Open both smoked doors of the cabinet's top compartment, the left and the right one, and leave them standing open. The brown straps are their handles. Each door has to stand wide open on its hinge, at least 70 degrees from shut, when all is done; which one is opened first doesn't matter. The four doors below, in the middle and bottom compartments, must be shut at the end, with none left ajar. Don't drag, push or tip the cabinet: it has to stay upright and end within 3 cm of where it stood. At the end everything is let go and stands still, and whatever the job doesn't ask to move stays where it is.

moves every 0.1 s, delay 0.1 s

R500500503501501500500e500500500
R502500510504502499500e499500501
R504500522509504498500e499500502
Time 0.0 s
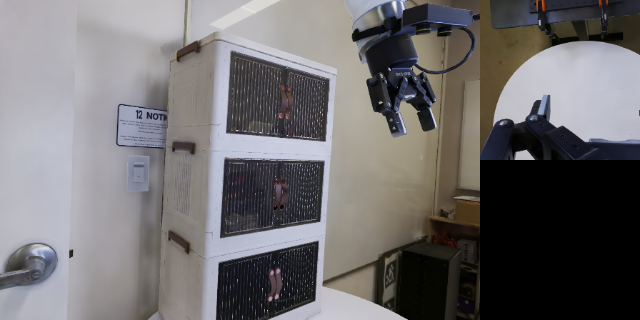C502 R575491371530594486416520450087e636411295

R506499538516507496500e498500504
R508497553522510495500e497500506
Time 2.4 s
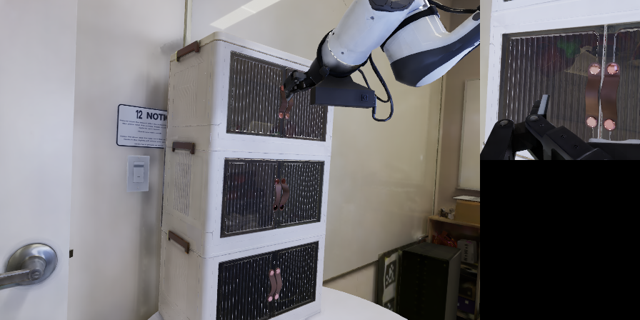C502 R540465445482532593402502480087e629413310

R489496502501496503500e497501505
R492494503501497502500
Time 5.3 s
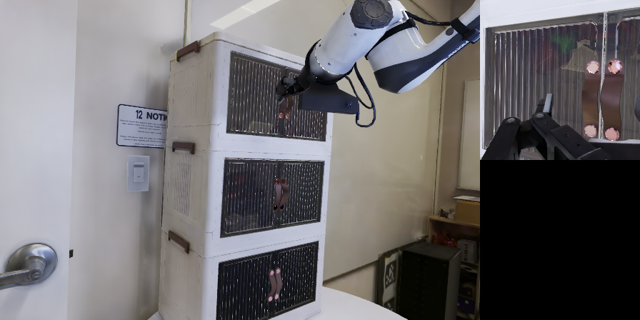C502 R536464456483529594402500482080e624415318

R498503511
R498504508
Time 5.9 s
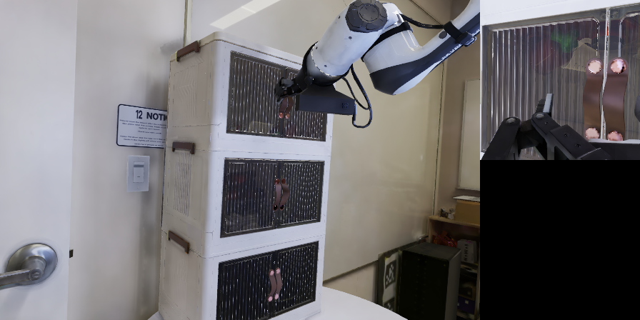C502 R536464458484529594401500483080e623416320

R500503503
R501503502
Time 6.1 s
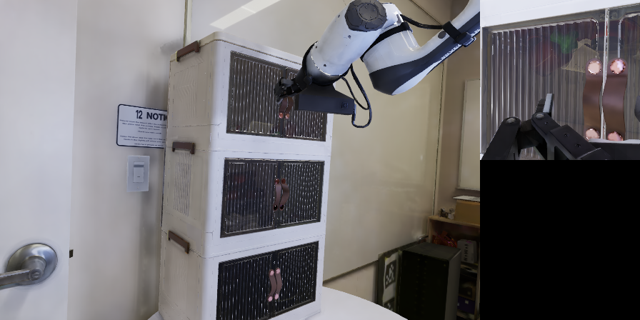C502 R536465458484530594401500483080e623416320

R500502501
hold
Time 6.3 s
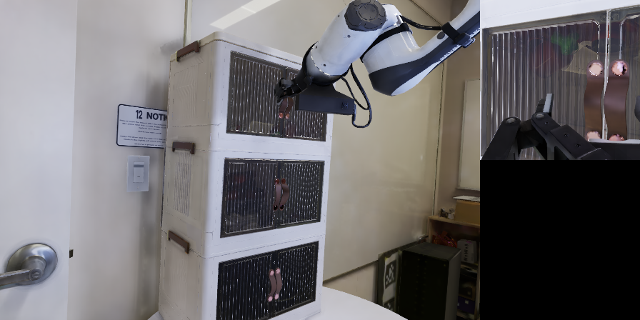C502 R536465459484531594401500483080e623416321

hold
hold
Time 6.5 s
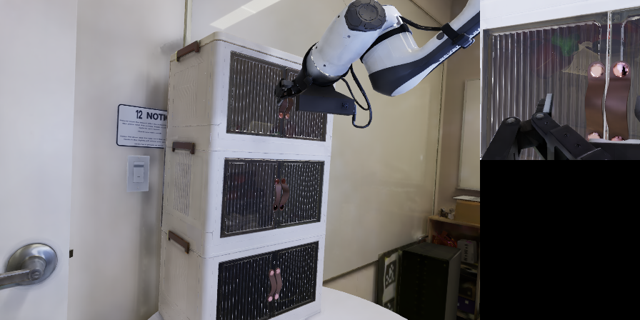C502 R536465459484531594401500483080e623416321

hold
hold
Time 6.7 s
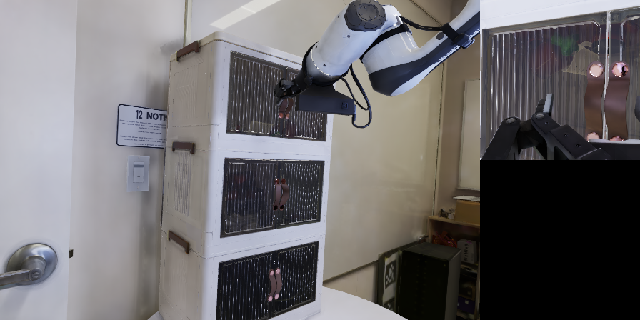C502 R536465459484531594402500483080e623416321

hold
hold
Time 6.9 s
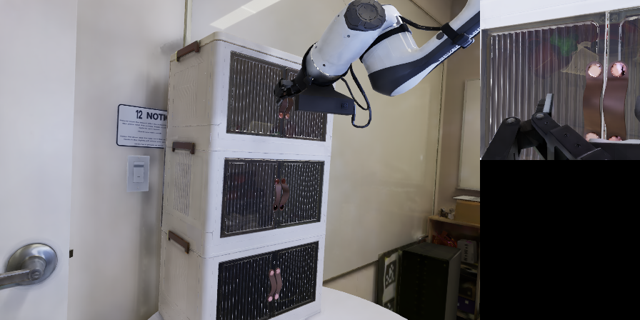C502 R536465459483531594402500483080e623416321

R501499500500500500460
R501499500500500500460
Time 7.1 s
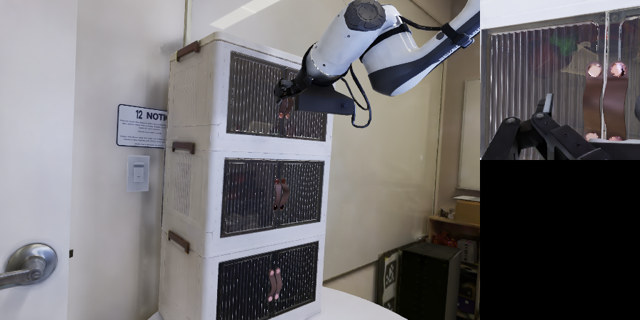C502 R536465459484531594402500483079e623416321

R501499500500500500460
R502500500500500500468
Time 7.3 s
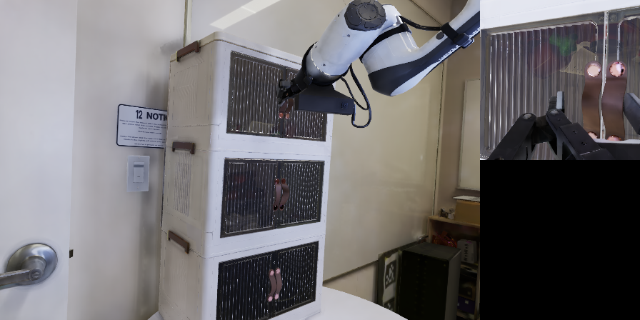C502 R534465458482531593402500481045e623416321

R508501504500502499485
R510501505500502499491
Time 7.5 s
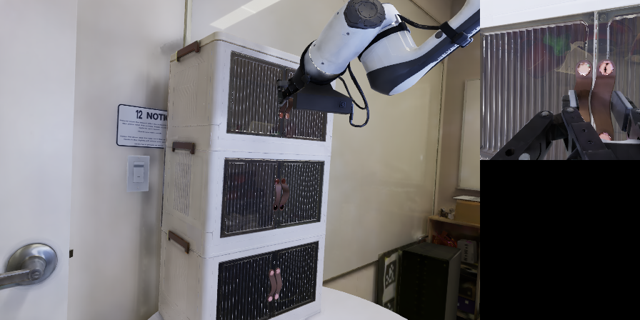C502 R533465457481531593402499480030e622416321

R513501507500503499500
R512501507501503499500
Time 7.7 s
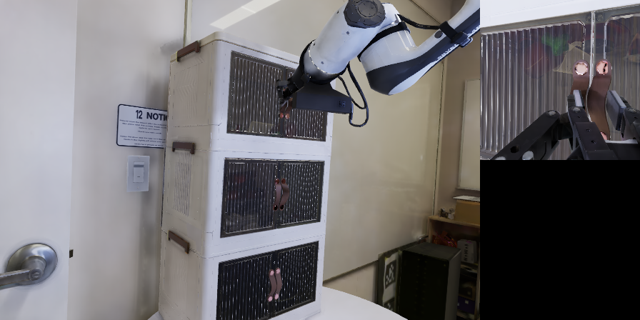C502 R533465457481531593402499480030e622416321

R512501507501503499500
R512501507501503499500
R512501507501503499500
R512501507501503499500
R512501507501503499500
R516501500501503499500
R520501493501503499500
R525502485501503499500
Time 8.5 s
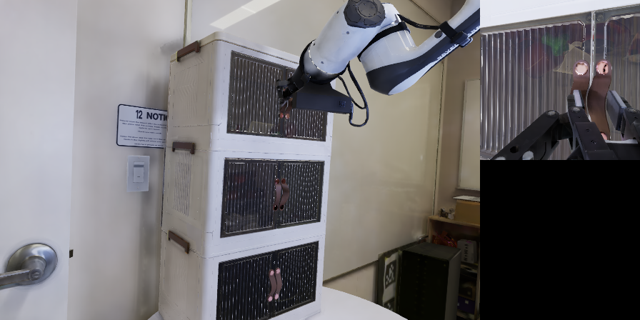C502 R533465457481531593402499480030e623416321

R529502477501503499500
R529501469
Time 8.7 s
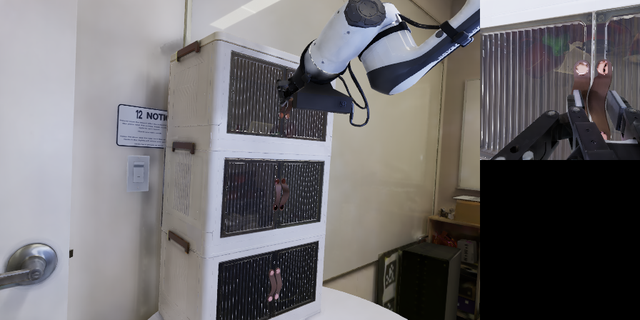C502 R534465456481532593402500480030e623416320

R528501465
R525501469
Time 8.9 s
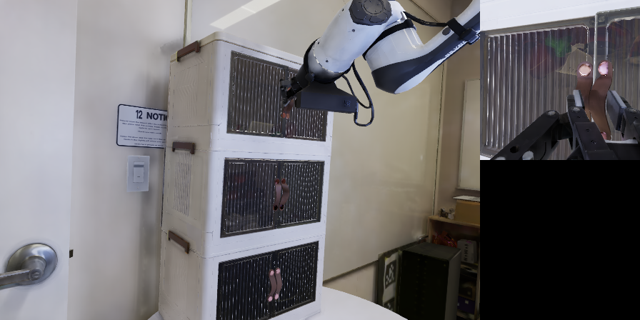C502 R536465453481532593402500480030e625415317

R515500476501501500522
R506500483502499501522
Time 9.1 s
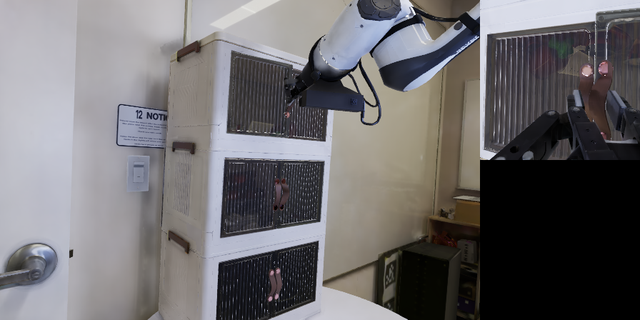C502 R537465450482533593402500480031e627414315

R499500488502497501520
R494499489502496501507
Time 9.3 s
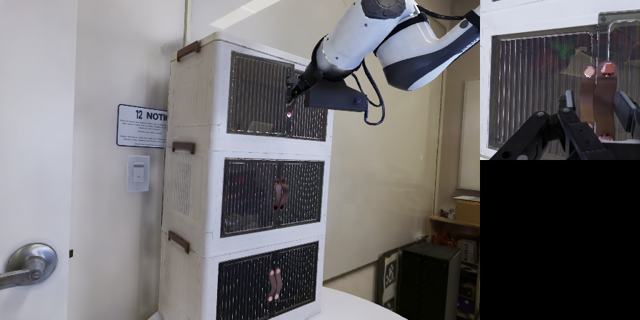C502 R538465450482532593402501481052e627414314

R490498488501495501500
R488498488501495502500
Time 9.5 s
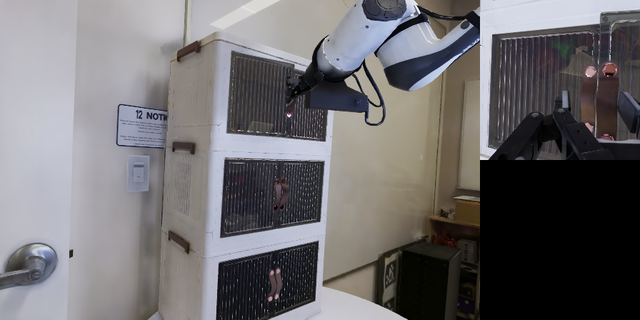C502 R538465449482532593402501480052e627414314

R488498491501492502500
R488498495501489502500
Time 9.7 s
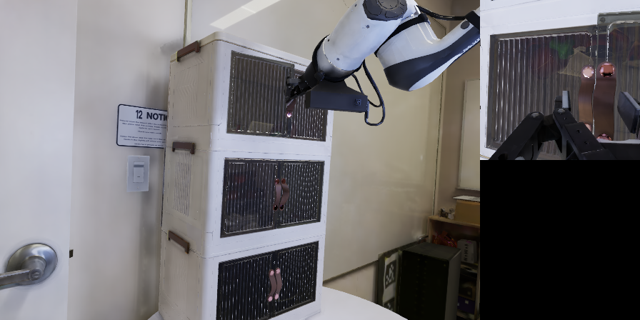C502 R537465449480532593402502478052e627414314

R490498498501489502500
R491498499500492502500
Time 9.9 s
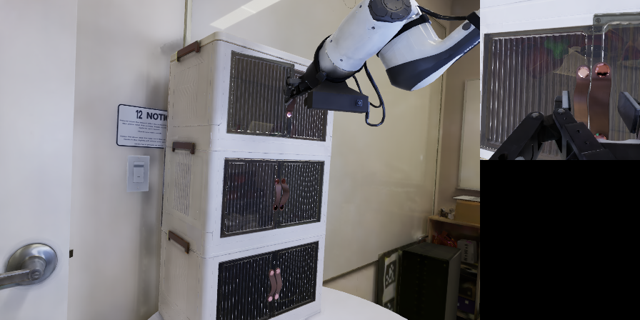C502 R537465449476531592404502474052e628414314

R490499498500495502500
R487500495500496502500
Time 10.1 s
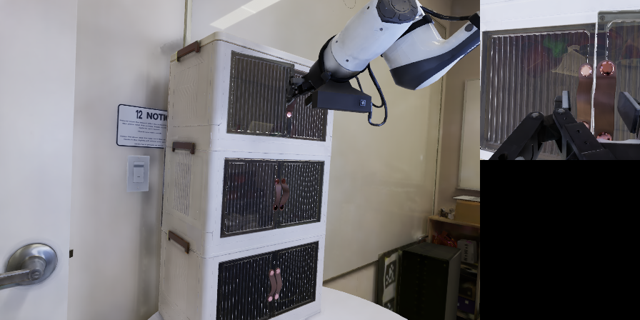C502 R538465450474532591404501473052e628414314

R486500494500496501500
R487500494500496501500
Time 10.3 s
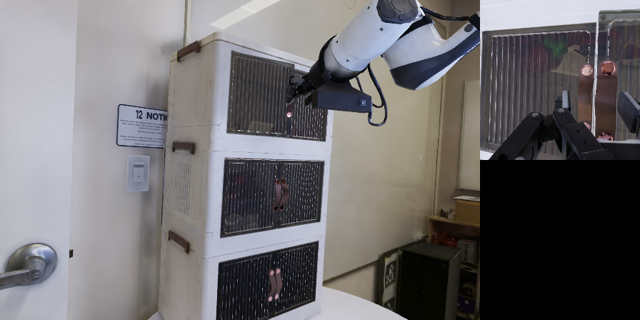C502 R538465450474532591404501473052e628414315

R487499494500496502500
R489499495501497501500
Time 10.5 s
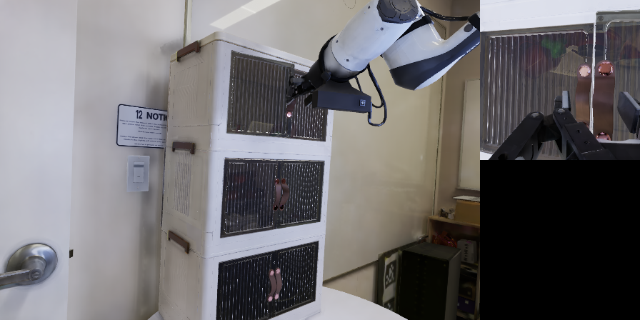C502 R537465449473532591404501471052e628414315

R492500497
R495500498
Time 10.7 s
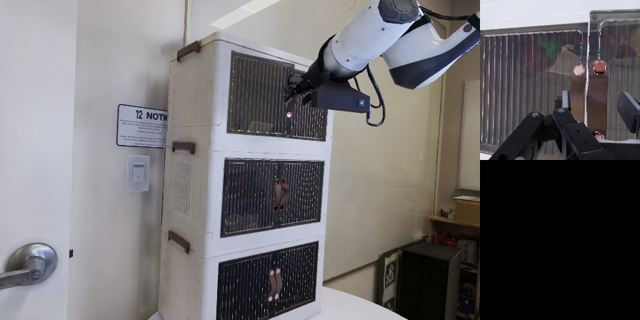C502 R535465449471531591405501470052e627414315

R498500499
hold
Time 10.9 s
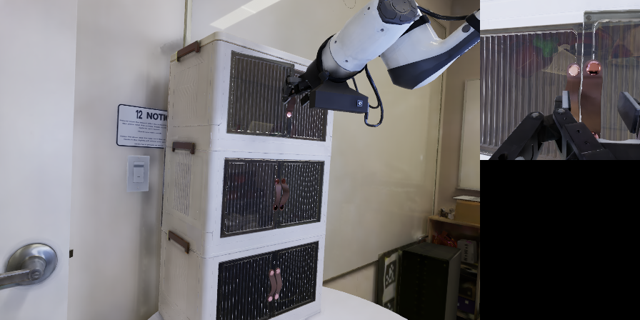C502 R534465448471531590405500469052e627414315

hold
R502499501
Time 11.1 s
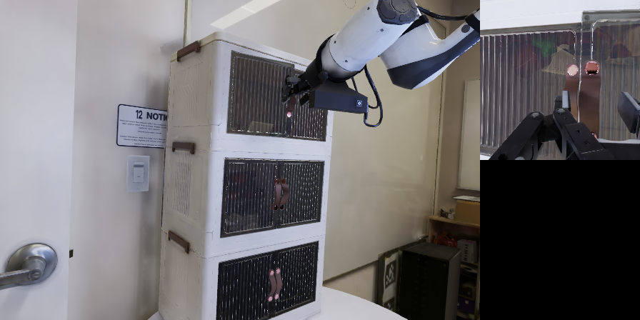C502 R534465448471531590405500469052e627414315

hold
hold
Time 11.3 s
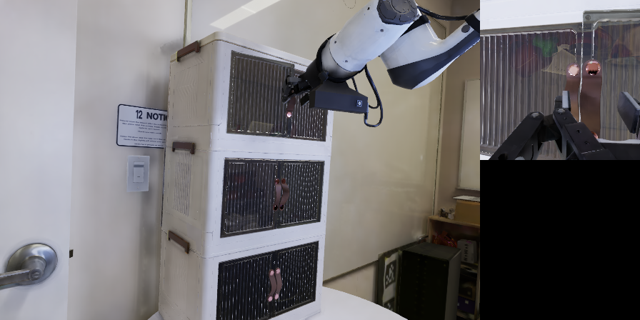C502 R535465448471531590405500469052e627414315

hold
hold
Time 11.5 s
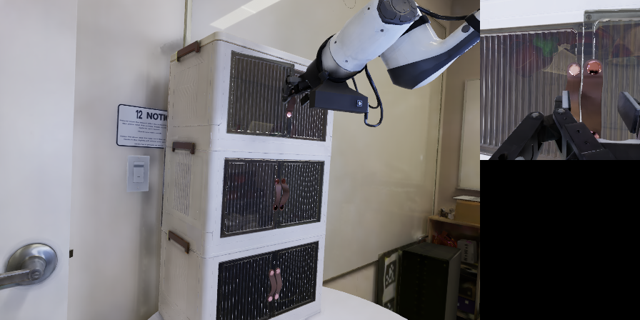C502 R535465448471531590405500469052e627414315

R500500499500500500460
R500500499500500500460
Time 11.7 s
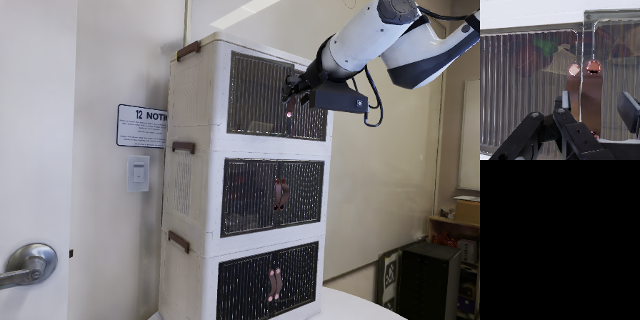C502 R535465448471531590405500469050e627414315

R501500500500500500460
R501500500500500500467
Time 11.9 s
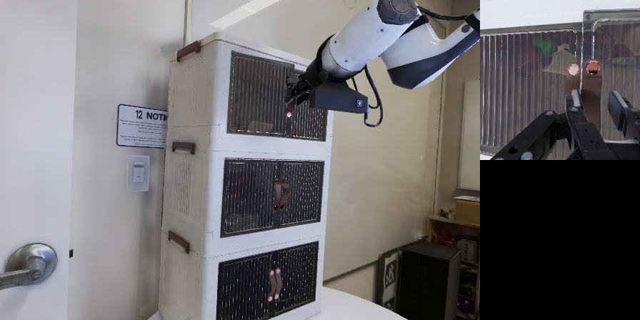C502 R535465449471531591405500469021e627414315

R500500499500500500479
R500500499500500500479
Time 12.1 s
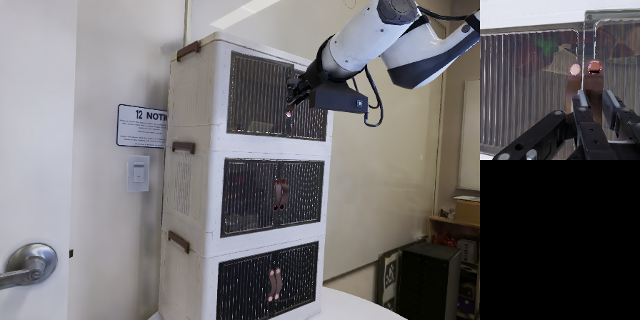C502 R535465449471531591405500469021e627414315

R500500499500500500479
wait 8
R504501487493499498490
R509501475487497496490
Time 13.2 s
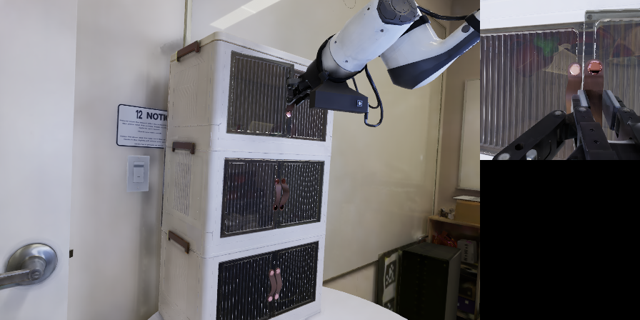C502 R535465449471532590405500470021e627414315

R511501460488496496490
R513502449492495497490
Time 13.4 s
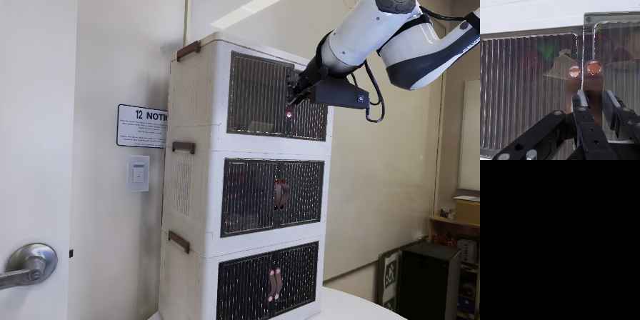C502 R536465446472539588405501469021e629413313

R512502445495496499490
R508501455497497500490
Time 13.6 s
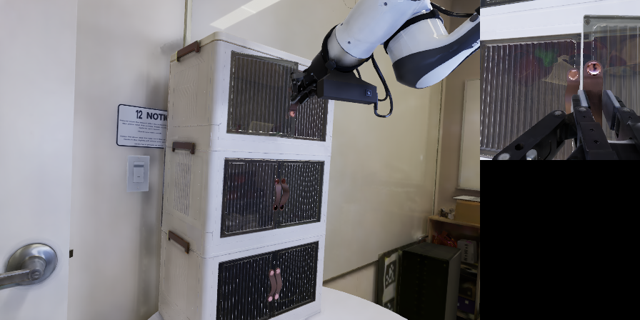C502 R538465441470540587405501467021e632412309

R504501459497497500490
R500501465498498500490
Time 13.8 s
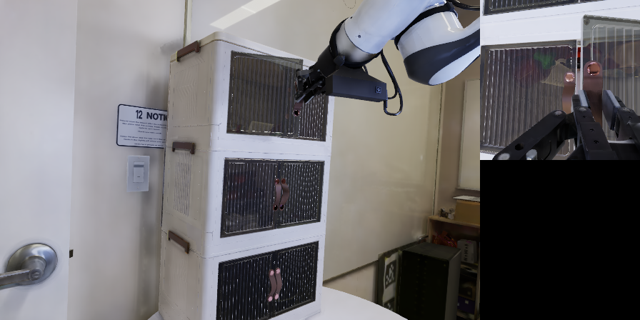C502 R539465435469541586406501466021e634412305

R498501468
R497501471
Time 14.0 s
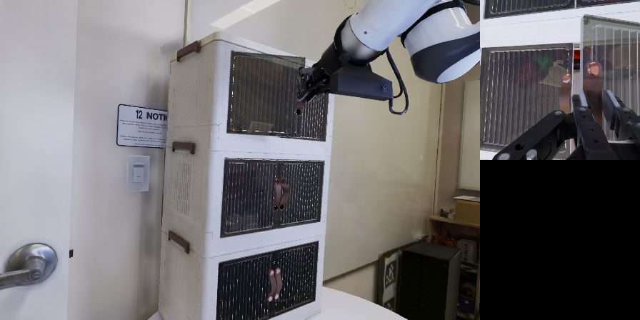C502 R539465432469541586406501465021e636411303

R496501474
R496501476
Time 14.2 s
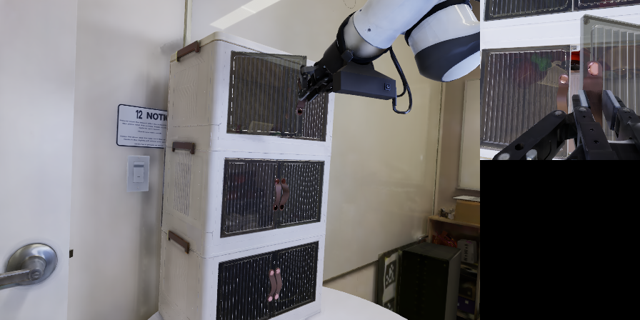C502 R539465429469541586406501465021e637411301

R496501479498499500490
R495501480
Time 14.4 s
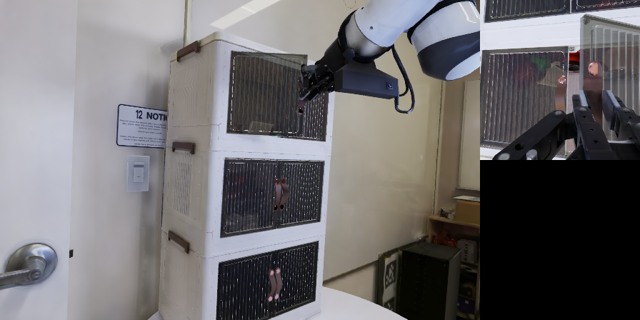C502 R539465427468541585406501465021e637411300

R494501481
R493501480
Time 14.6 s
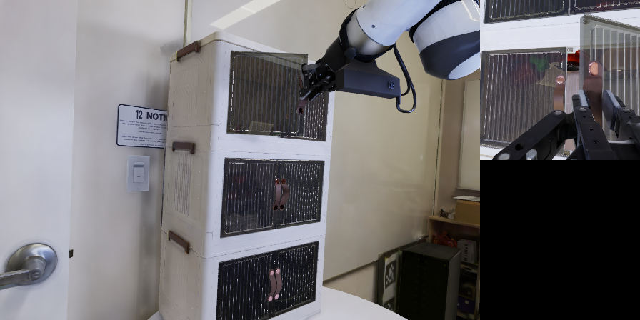C502 R539465426468541585406501465021e638411299

R493501482
R494501484499499500540
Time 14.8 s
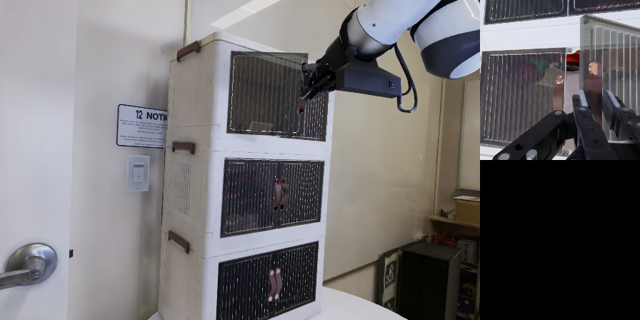C502 R538465425469541585406500465021e638411298

R494501487499499500540
R495501489499499500540
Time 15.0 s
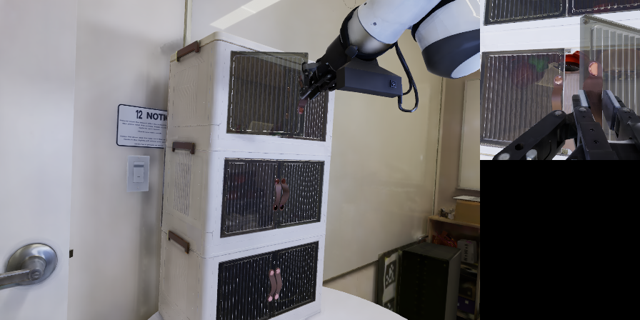C502 R538465424468541585407501465032e638411298

R498501492499500500540
R502501495499501500531
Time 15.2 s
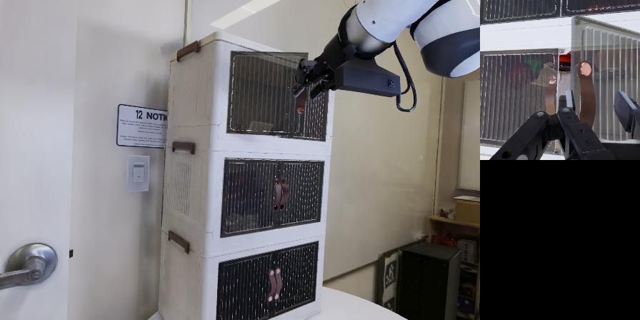C502 R536465423467541585407501463058e638411298

R504501497499501500517
R505500498
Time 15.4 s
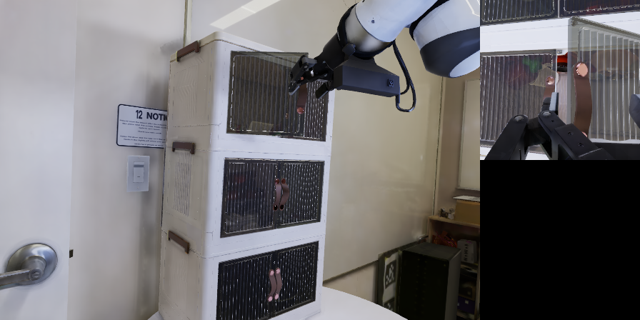C502 R536465422467542585407500464076e638411298

R505499499
R505498500
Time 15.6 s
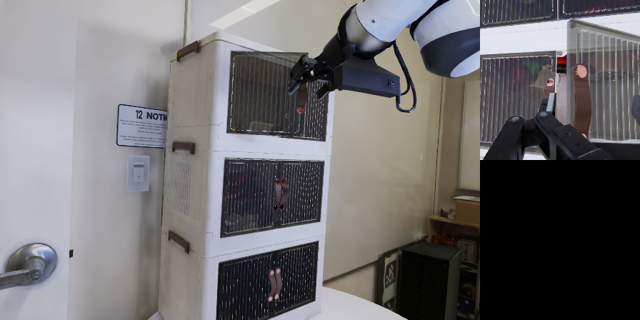C502 R536465422467542584407499464075e639411297

R504499500
R503499501
